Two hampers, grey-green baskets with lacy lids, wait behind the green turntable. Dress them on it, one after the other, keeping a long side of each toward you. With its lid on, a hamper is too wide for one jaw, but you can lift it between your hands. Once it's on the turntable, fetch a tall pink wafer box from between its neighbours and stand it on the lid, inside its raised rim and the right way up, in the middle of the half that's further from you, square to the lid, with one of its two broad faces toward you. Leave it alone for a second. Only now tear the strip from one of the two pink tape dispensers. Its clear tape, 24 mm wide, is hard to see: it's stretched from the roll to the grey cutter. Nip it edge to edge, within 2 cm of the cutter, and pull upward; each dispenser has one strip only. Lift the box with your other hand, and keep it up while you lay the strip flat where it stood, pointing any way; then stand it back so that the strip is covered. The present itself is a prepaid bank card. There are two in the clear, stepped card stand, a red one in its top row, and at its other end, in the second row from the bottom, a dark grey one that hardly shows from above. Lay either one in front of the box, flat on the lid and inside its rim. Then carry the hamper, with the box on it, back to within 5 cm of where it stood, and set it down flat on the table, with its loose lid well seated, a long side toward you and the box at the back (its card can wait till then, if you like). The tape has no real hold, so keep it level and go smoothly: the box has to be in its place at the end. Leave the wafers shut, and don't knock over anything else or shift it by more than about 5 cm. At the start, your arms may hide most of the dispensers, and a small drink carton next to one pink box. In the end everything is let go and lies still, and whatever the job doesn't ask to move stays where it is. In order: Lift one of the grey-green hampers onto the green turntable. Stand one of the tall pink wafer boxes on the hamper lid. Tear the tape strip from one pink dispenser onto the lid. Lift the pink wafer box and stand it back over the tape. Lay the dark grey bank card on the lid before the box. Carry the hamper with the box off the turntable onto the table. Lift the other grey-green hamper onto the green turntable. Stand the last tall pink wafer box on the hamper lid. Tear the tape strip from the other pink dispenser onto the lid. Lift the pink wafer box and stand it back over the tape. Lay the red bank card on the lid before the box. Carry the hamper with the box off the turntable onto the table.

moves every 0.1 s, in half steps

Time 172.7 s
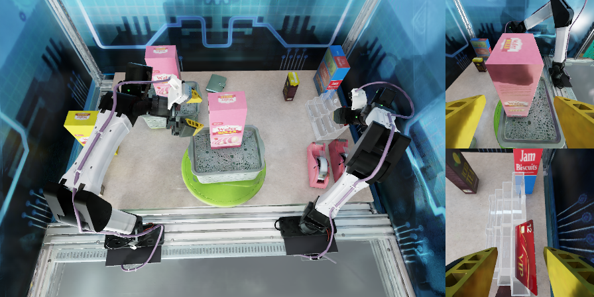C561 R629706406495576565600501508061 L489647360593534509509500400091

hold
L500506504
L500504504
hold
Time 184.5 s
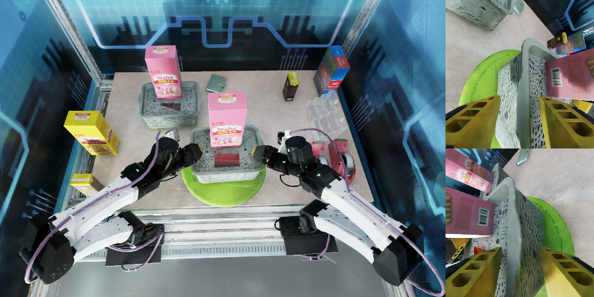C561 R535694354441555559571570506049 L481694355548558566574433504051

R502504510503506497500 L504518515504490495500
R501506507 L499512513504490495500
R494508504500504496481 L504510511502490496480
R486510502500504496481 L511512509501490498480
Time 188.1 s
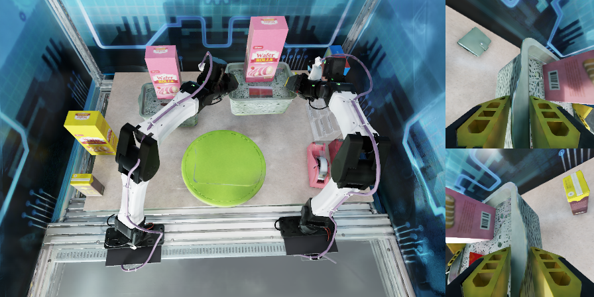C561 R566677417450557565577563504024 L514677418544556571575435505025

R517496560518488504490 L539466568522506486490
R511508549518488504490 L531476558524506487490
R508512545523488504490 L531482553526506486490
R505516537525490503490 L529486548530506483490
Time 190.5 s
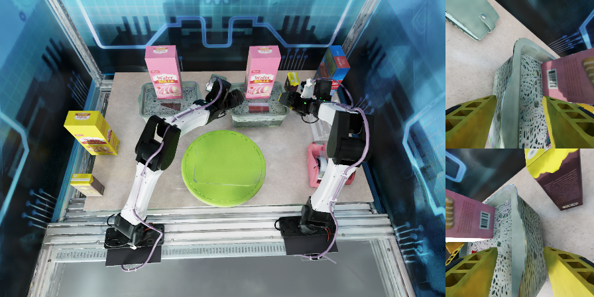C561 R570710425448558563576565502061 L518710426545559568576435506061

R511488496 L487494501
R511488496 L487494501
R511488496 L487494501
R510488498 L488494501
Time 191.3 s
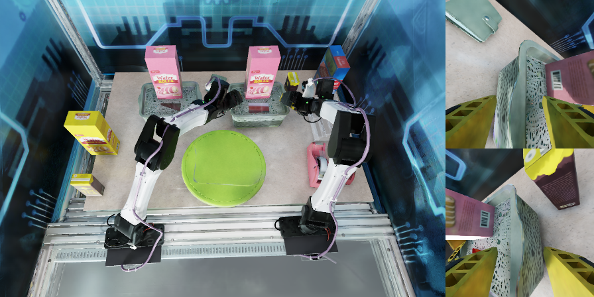C561 R571710424447559561576565503061 L516711427544559567577436506061

R501494503 L501490498
R501492503 L501494498
R501494503
R502494501 L501504498
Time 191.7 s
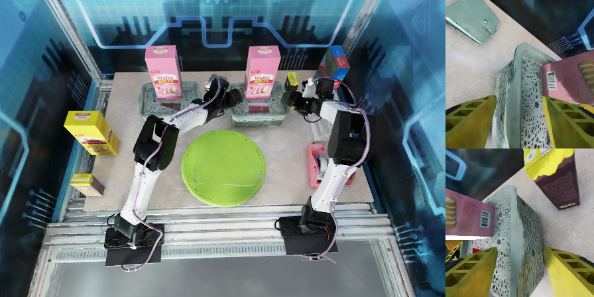C561 R571710424447559561576565503061 L516709426544559568577436505061

R502494501 L501504498
R499496502 L501504498
R500496500 L501504498
R500496500
R499496502
R499496502
R499496502
R500496500
R500496500
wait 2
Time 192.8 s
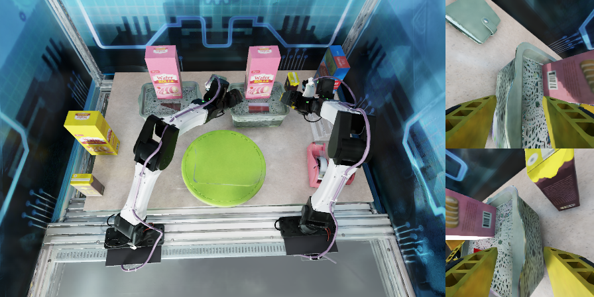C561 R571709424447559561576565504061 L516709426544559568577436505061

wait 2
R504494502 L496494500
R507486503 L490486502
R515470507 L479472504
R525458509 L466458507
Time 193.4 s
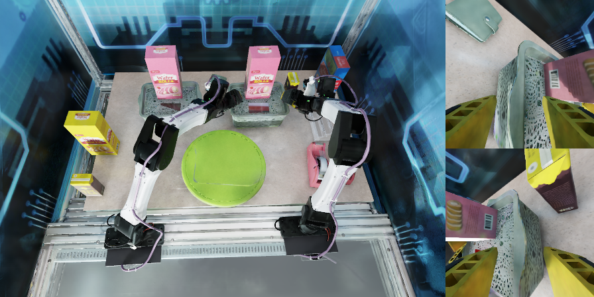C561 R573707426448558562576565504061 L515709426544560567577437506061

R528440506 L455432508
R529430500 L450414508
R521420479494496499500 L459400493
R514416460493496501500 L476390476
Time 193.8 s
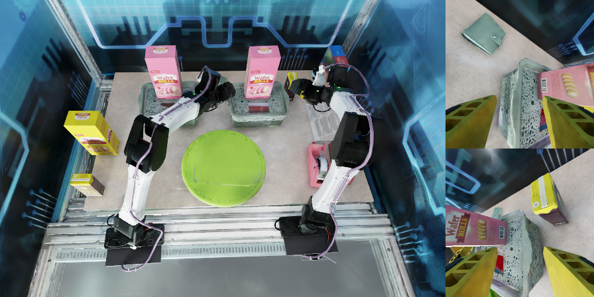C561 R578693428449556565577564505061 L508699426543560567577436508061

R506426443491496500500 L490394463
R502440437488496501500 L498400455
R500472452488496501500 L502428470
R499498469488496501500 L504458482
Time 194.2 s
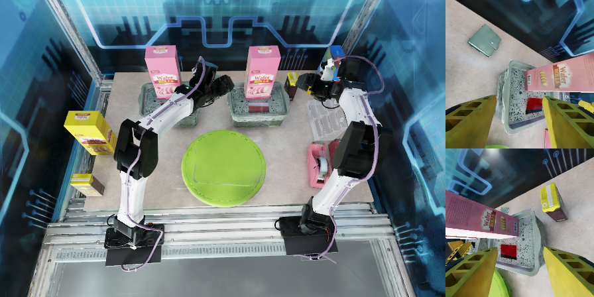C561 R579682421449556565577564505061 L506685421544559568576436507061

R497514483488496501500 L505484494
R496518489490498502500 L504494500
R497514492493498501500 L504492502
R498512495495498502500 L505490502
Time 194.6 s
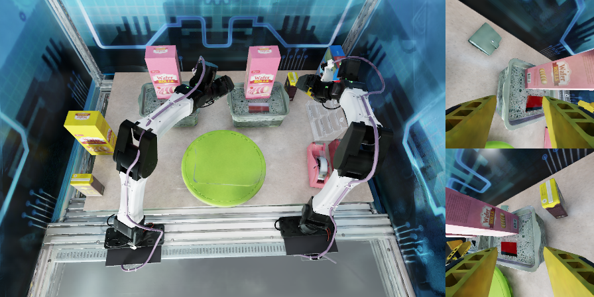C561 R579682420448558563576564504061 L506686420544560567577436507061

R498512495 L505488504
R499510497 L506488505
R500508500 L505490504
R502508501 L503496503
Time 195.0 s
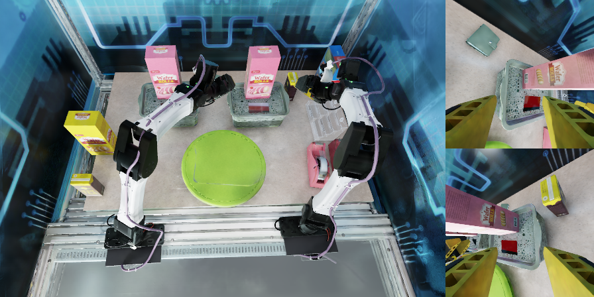C561 R578683419447558562576565504061 L507684420544559568576436506061

R502506501
R501506503
R501506503
R501506503
R501506503
R499506502
R501506503
hold
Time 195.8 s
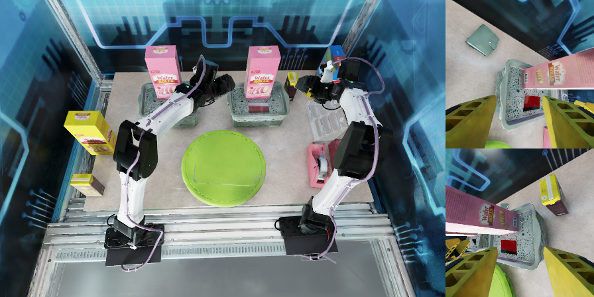C561 R579683419447558562576565504061 L507684420544559568576436506061

hold
hold
hold
hold
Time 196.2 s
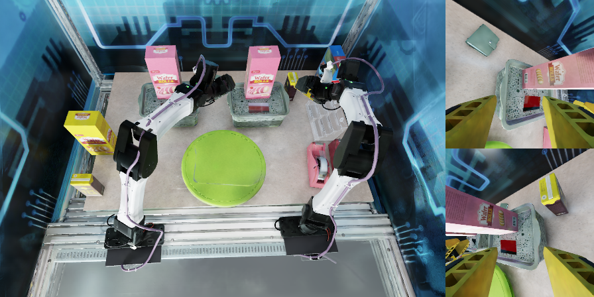C561 R579684419447559562576565503061 L507684420544559568576436506061

hold
hold
hold
hold
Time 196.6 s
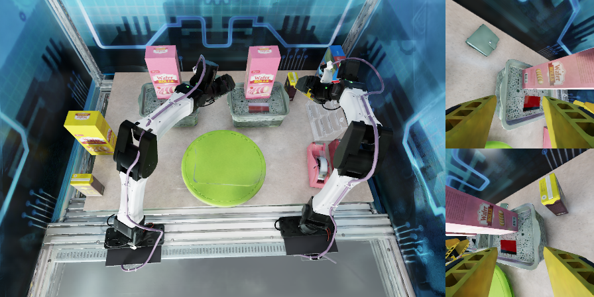C561 R579684419447559562576565503061 L507684420544559568576436506061

hold
hold
hold
hold
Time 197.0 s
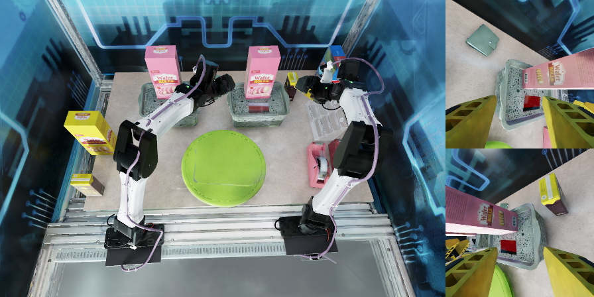C561 R579684419447559562576565503061 L507684420544559568576436506061

done
